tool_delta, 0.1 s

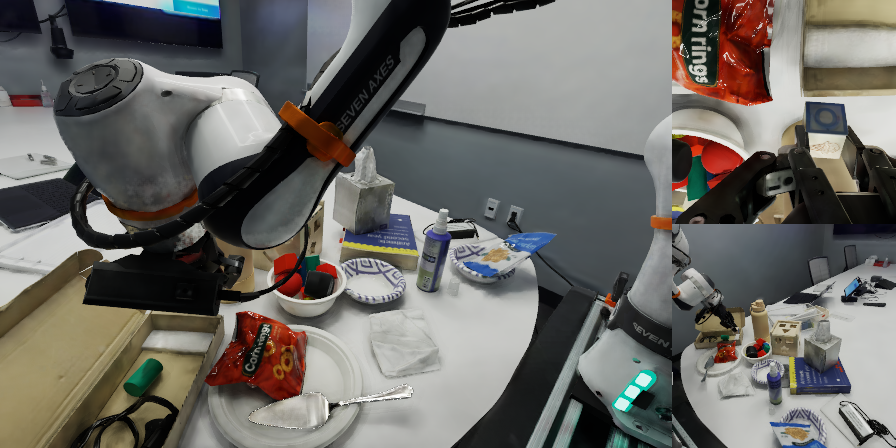R -177 332 433, 0 89 46, -100 -2 4, 29. Camera 446, 3 43 90, 100 -6 0

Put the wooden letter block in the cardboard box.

R514530508502500498471
